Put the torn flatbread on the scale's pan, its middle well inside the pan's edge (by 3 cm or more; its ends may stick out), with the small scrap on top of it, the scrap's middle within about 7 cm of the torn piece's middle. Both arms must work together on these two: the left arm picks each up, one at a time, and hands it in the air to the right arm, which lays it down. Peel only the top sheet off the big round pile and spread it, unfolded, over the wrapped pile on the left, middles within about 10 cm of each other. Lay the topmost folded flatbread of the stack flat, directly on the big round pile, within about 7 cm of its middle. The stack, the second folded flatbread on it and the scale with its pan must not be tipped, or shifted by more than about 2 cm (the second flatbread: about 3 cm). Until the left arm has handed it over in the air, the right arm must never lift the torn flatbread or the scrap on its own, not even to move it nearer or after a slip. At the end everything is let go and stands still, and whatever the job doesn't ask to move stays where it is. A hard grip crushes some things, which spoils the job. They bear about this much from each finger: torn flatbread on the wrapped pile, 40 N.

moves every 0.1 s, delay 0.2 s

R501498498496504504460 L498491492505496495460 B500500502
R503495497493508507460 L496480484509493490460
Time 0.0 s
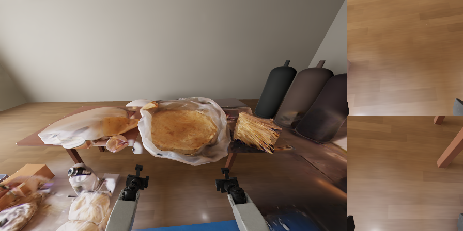C529 R586695363509563577599483502089e579661213 L442691367493562578599515497089e448661215 E500529

R502491497493510508464 L497477478511491488464
R500488499494510509484 L500480477511491488485
R500489499493510509500 L501480479510492488500
R502491498493510509500 L501481480509492488500
R501488498493509509500e598491511 L498477481508491488500e518499479
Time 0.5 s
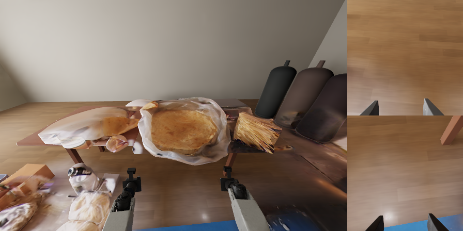C529 R587694360511574566599495489038e572662216 L439681360492549587599498510038e458661205 E500529

R509489494490510508500e608492513 L499475483508491488500e515503480
R520489490487514509500e596491517 L501479484508493488500
R515486487484515511500e578488520 L501483482507492487500
R509483486483515514500e560487522 L503483481506491485500e518497482
R508481484482516515500e530484519 L504480483507491484500e511486481
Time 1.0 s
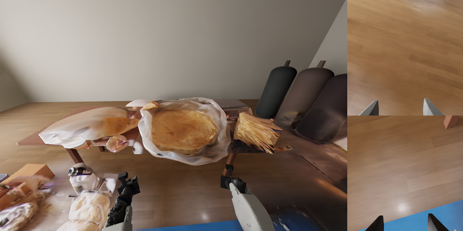C529 R587692359509579560597506478038e583660219 L438670351490538592594474522038e468660196 E500529

R508479484485514515500e509478512 L503480484506493485500
R505481489487511510500e499472510 L501487489502495491500
R505480494493508508500 L504483489502495490500e498466485
R501485498495505504500 L504485493502497493500e480468486
R498482497495504503500 L501483489502496492500
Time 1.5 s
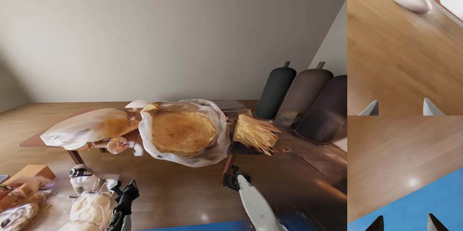C529 R587685358503589545590517460038e590653226 L438663346485533593581450531038e477651191 E500529

R500480496498505504500 L499480487502494487500
R502482498496504503500 L503483491502495490500e493466488
R501480497496503502500 L508481491502496489500e487466486
R501475496497503502500 L503479488502495487500e488465485
R502465497500503502500 L497478483503492486500
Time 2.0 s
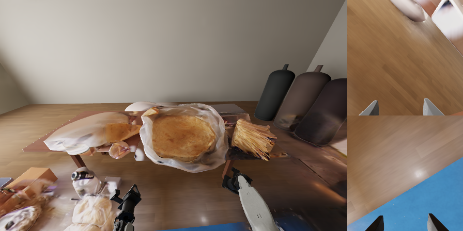C529 R590691351500592540586521454038e587653222 L444668337484530594567433533038e480649180 E500529

R500462496501502501500 L504476484503493484500
R500460495502501500500 L508477486503494484500e502463486
R500458495503501500500 L507477488503494486500e491464485
R501464496 L501481490502496491500
R502464496503501499500 L497481489502495491500
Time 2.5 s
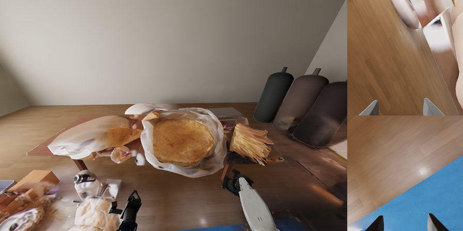C529 R588691352498591542585524452038e583656222 L445674334482529594542416534038e479650177 E500529

R501464496503501499500 L504483489502495488500e492472488
R500467495 L505483490502495489500e483478487
R501464496503501500500 L503482490502497491500
R502461496504501500500e499480493 L497481489502494489500e493475489
R501467496503501499500 L504484490502495489500e490481489
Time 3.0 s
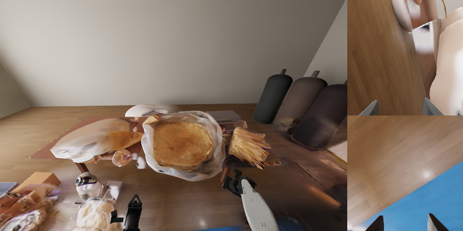C529 R585685347499588547584526452038e578657215 L445677328481529594523408533038e471648170 E500529

R500467496502501499500 L507483491502497490500
R500464495503501500500 L502481490503496489500
R501466496 L501483490502495490500e491477490
R502464496503500499500 L505483489502495489500e486475489
R501464496503500499500e501480494 L504483490502497490500e487476489
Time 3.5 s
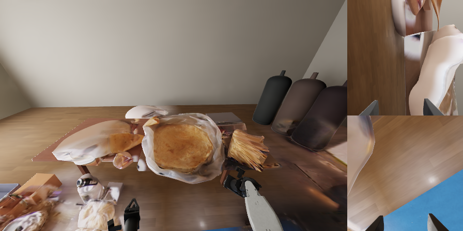C529 R584674347499585553584530455038e577656213 L445676324477528593501404529038e471645166 E500529

R502468496503501499500 L499484490502496491500
R502480498 L502488494501498495500
R502484498 L502491495501498495500e488486496
R502486498500500500500 L502491496502497494500e483488496
R502483498 L502490496501499496500
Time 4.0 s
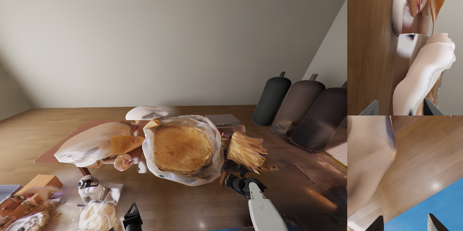C529 R584669347498582558585532458038e579657212 L448678319475529592484405525038e472645162 E500529

R502485499501501500500 L501492496501499497500
R503487499e500494499 L501493497500499497500e491493497
R502490499 L501495497500498497500e488497496
R503492499501501499500 L500494497500499498500
R503492499 L501493498501499498500
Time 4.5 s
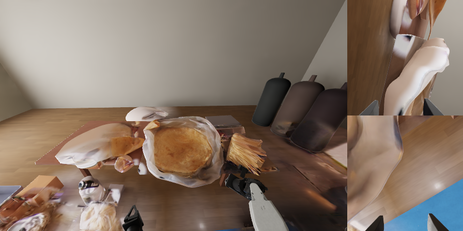C530 R582669345499581559584533457038e575659210 L447683319475529592477406524038e463646162 E500529

R503492499 L502494497501499497500
R503494500 L502496498e491492499
R503495500 L501497499e489494499
R503498501 L500498500
R503500501 L498498500
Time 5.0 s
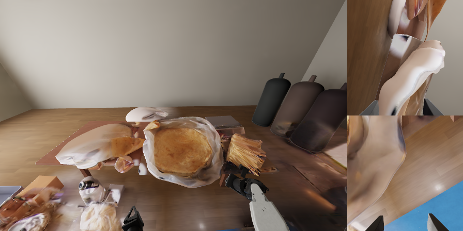C530 R582667344499580560584533457038e575659210 L448682318475529592472406522038e461646161 E500529

R504500501 L501498500
R504500501 L501498500
R503499501
hold
hold
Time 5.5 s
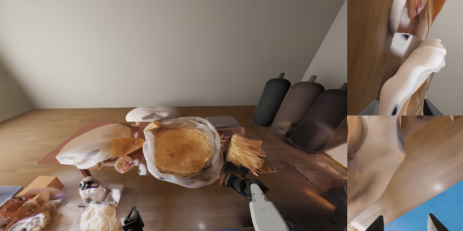C530 R582668344499580559584533457038e575659210 L447683318475529592473406522038e459646161 E499531

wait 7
E425606
E424606
E463561
E498510
hold
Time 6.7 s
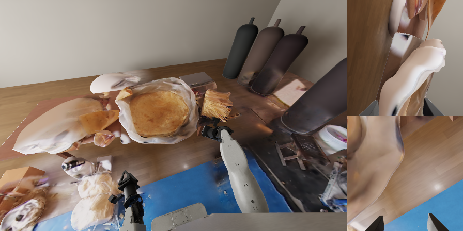C548 R550661359484581557592533479038e577652227 L427675299452529583468406515038e478639150 E485548

hold
B505501501
B509503501
B514504500
B518505500
B519505501
B519505501
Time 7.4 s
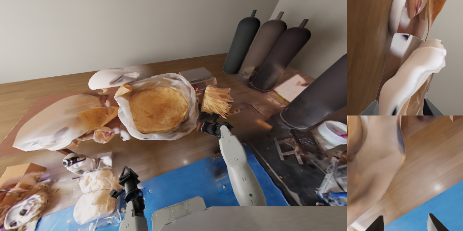C550 R554662355484581557592533480038e581653223 L430676295452529583468406515038e482640146 E485550

B519505501
B519506501
B519506501
B519506501
B519505500
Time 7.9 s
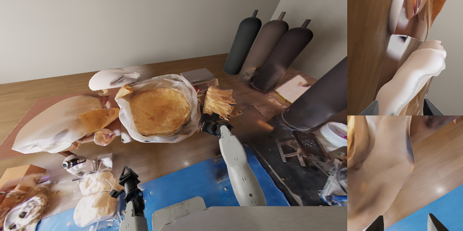C551 R553661358484581557592533479038e581652226 L429675298452529583468406515038e481639149 E485550

B519505501
B519505501
B519506501
B519506501
B519506501
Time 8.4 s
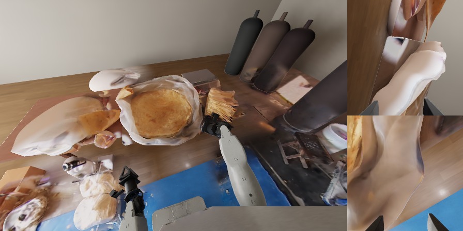C550 R553660358484581557592533479038e580651226 L429674298452529583468406515038e481637149 E485550

B520505500
B520505500
B520505501
B519506501
B519506501
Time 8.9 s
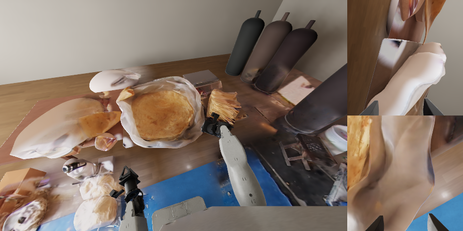C550 R553663356484581557592533480038e581655224 L430678295452529582468406514038e482641147 E485550

B519506501
B519505501
B519505501
B519505500
B519505500
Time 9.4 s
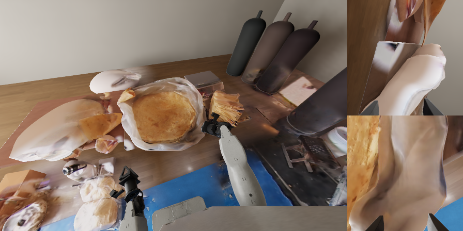C551 R556662353484581557592533480038e584654221 L433677292452529582468406514038e485640144 E485550

B519506501
B519506501
B519506501
B519505501
B519505501
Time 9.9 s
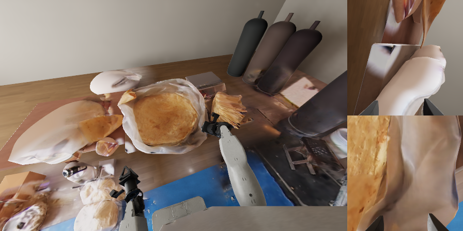C550 R554663357484581557593533481038e583654225 L431677295451529582468406514038e484640147 E485550

B519505501
B519506501
B519506500
B520506500
B520505501
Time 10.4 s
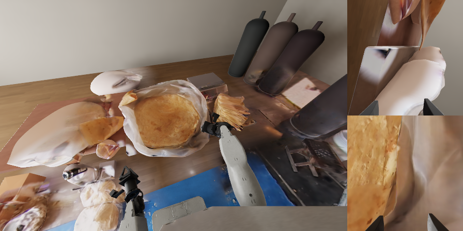C550 R553663358484581557593533480038e582654226 L430678296451529582468406514038e483641148 E485550

B520505501
B519505501
B519506501
B519506501
B519506501
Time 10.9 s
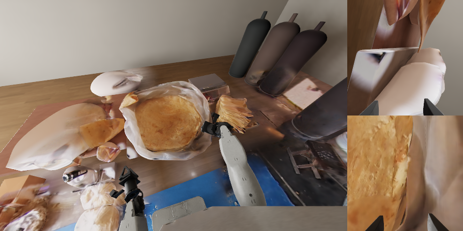C551 R555664356483581557593533481038e585656225 L433679294451529582468406514038e487642146 E485550

B519505500
B519505500
B519505501
B519505501
B519506501
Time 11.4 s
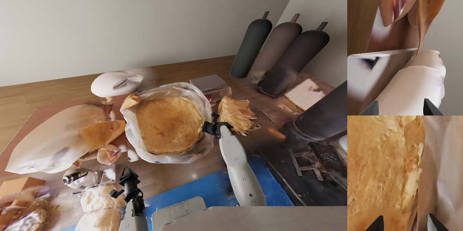C550 R553663355484581557593532481038e582654224 L430678293451529582468406514038e484641145 E485550

B519506501
B519506501
B519505501
B519505500
B519505500
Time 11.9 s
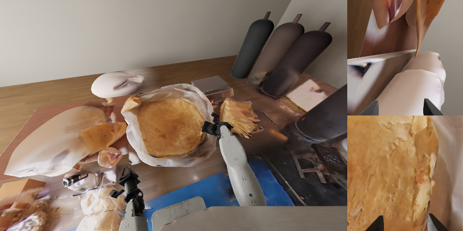C550 R556662356484581557592532480038e583653224 L432676296452529583468406515038e484640147 E485550

B520506501
B520506501
B520506501
B519505501
B519505501
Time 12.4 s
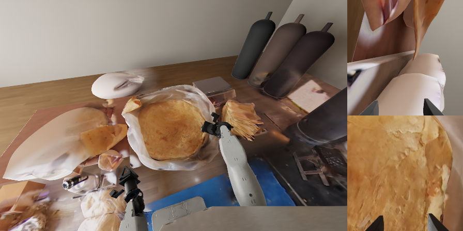C550 R554662357484581557593532480038e583653226 L431676296451529582468406514038e484639148 E485550

B519505501
B519506501
B519506501
B519506500
B519505500
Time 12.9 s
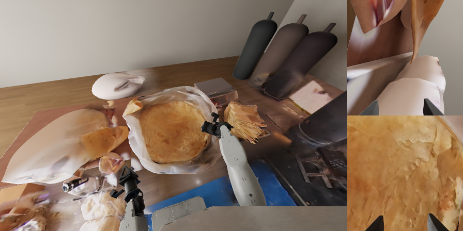C550 R553662355484581557593532481038e582653224 L430676294451529582468406514038e484639145 E485550

B519505501
B519505501
B519505501
B519506501
B519506500
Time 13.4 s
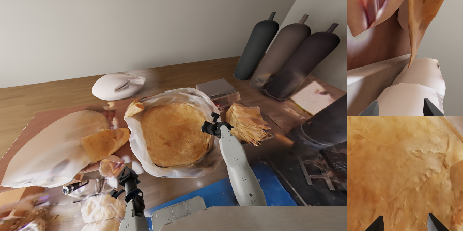C551 R553662356484581557593532480038e581653225 L429676295451529582468406514038e483640147 E485550

B519506501
B520505501
B520505501
B520505501
B519506500
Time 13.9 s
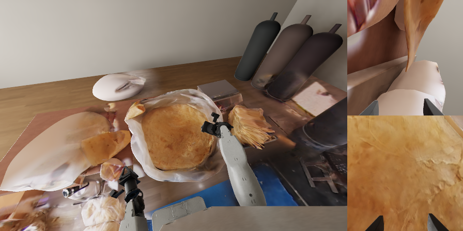C550 R553662356484581557592532480038e581654225 L430677296452529583468406515038e482640147 E485550

B519506500
B519506501
B519505501
B519505501
B519505501
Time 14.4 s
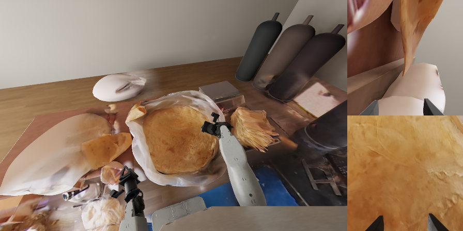C550 R550661362484581557592532479038e577653230 L426676302452529583468406515038e478639153 E485550

B519505501
B519506501
B519506500
B519506500
B519505501
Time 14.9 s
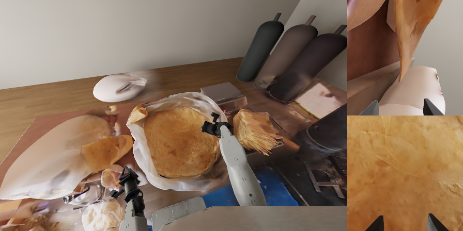C551 R551663356484581557592532480038e579654224 L427677296452529583468406515038e480641147 E485550

B519505501
B519505501
B515504501
B510503500
B506502500
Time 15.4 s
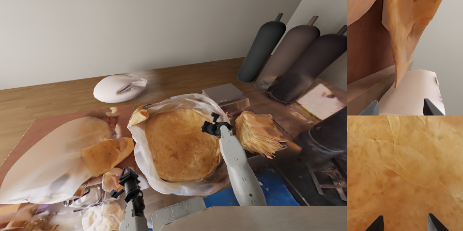C551 R551664355484581557592532480038e580655223 L428678294451529582468406514038e481642145 E485550

hold
hold
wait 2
L494502488500503502500
L489505476499505505500
L485509467498506507500
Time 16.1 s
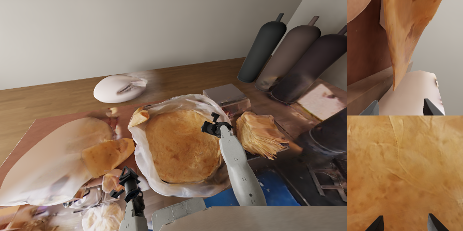C550 R552661353484581557592532480038e581652222 L429675292451529582468406514038e482638144 E485550

L486510466498507507500
L488509468499507506500
L487510468498507506500
L487510468498507506500
L487509468498507507500e490482478
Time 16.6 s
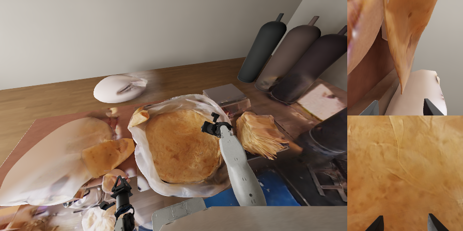C550 R552661353484581557592532480038e581652222 L422678278458524587481403517038e474631131 E485550

L487509467498506507500e493482480
L489510467498506506500
L490512470498507505500
L488514471498507506500
L487517478498505505500e497494495
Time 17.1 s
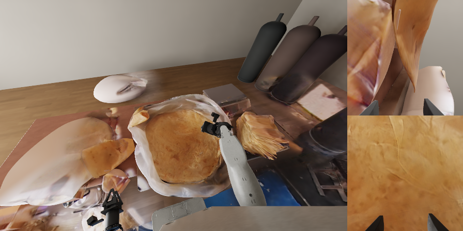C550 R552661353484581557592532480038e581652222 L416682263465521591494402520038e468623122 E485550

L492521486498503503500e503501502
L497525496
L499527505
L497517511
L496506513e506512514
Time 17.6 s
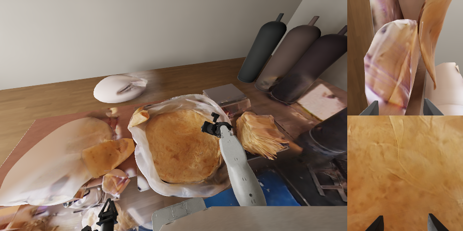C550 R552661353484581557592532480038e581652222 L411691255469522593502403523038e465621119 E485550

L498498514e508509512
L499496515
L497495514
L496494514
L496493515
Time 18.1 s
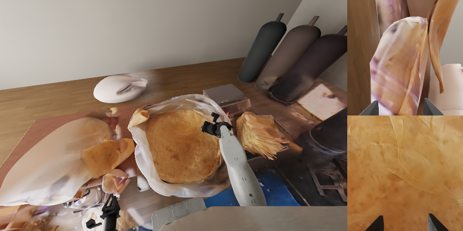C550 R552661353484581557592532480038e581652222 L411695260470521593501403523038e467627125 E485550

L496492516
L497492513e504506509
L498493509e506505507
L501486501
L504480495
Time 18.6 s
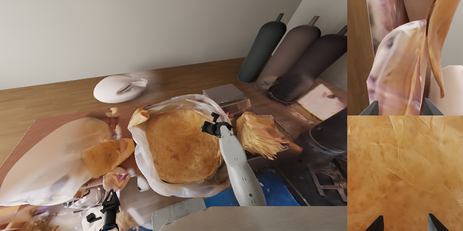C550 R552661353484581557592532480038e581652222 L409694266470522593501403524038e466629128 E485550

L505468498
L506464501500499499500
L511468514501497496500e525501504
L513476522502494494500e533510516
L516487530502492491500
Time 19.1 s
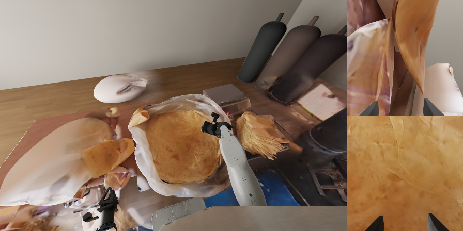C550 R552661353484581557592532480038e581652222 L411682267470522593501403523038e470628126 E485550

L518490535502492491500
L513490535503492492500
L513491533503492492500
L508495520502495494500
L508494518501496495500
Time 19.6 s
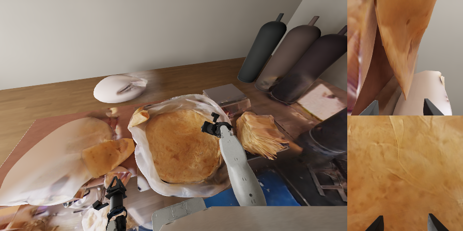C550 R552661353484581557592532480038e581652222 L417678279462525589487403521038e482633135 E485550

L507496518500496495500e497506512
L507495519501495495500e494507512
L506494515502498497500
L501496510501498498500
L501498509500497498500e493503506
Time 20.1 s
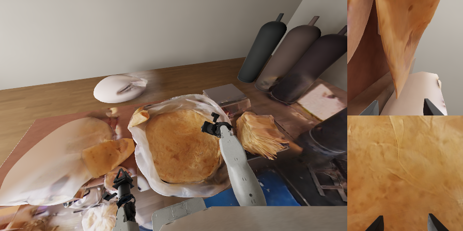C550 R552661353484581557592532480038e581652222 L423676290457527586475405517038e485638143 E485550

L504498510500497497500e492503505
L505497511
L502498508500499498500
L501499507500498498500
L502498507501498498500e493502504
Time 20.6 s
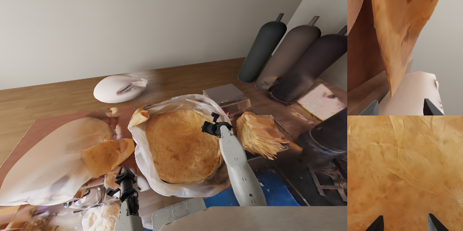C550 R552661353484581557592532480038e581652222 L425675294455528585471406516038e483640146 E485550

L502498506e491502503
L501498504
L498498502
L498498501
hold
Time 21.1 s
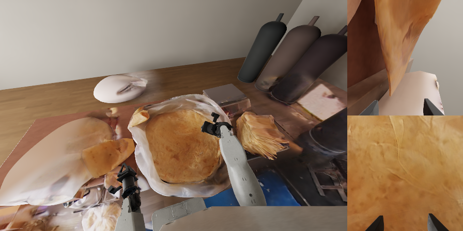C550 R552661353484581557592532480038e581652222 L426675296455529584468406515038e481641148 E485550

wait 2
L493507508500499500500
L487515516
L485516521
L487511522
L488507523500500500500
L488505523e485508521
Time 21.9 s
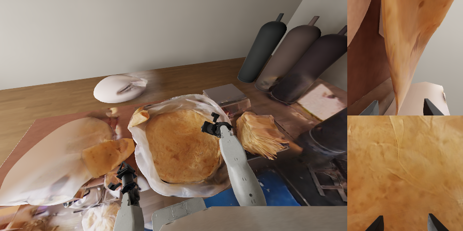C550 R552661353484581557592532480038e581652222 L422681301453530583468406515038e480643154 E485550

L488501523e485507521
L487501521
L493501514500500499473
L498500507500500499473
L501498502500500500486
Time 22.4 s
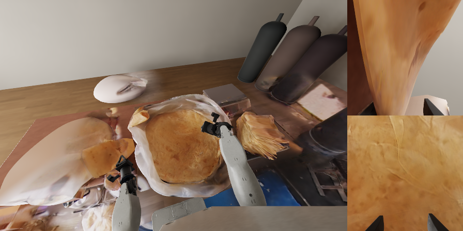C550 R552661353484581557592532480038e581652222 L415684311453529583469406515038e473647164 E485550

hold
L501497500
L501494499
L502489499
L501484500
